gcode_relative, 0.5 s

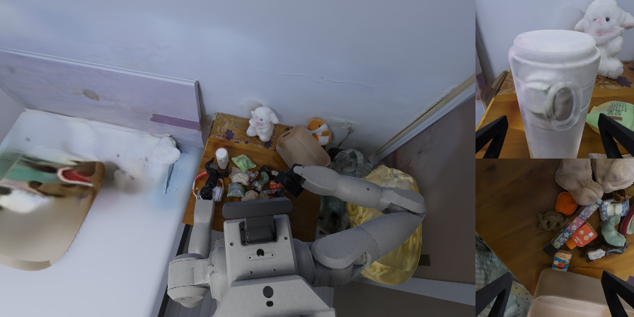R 332 -199 230, -2 0 -100, 74 68 -1, 89. L 556 119 107, 90 -42 -14, -42 -91 1, 89. Camera 38 54 1375, 38 -2 -92, -10 -100 -2

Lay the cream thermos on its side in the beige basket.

T1 G91 G1 X-8.2 Y-7.2 Z-1.1 A0.1 B-0.3 C-1.4 S88.8
T2 G91 G1 X11.1 Y-5.3 Z-2.6
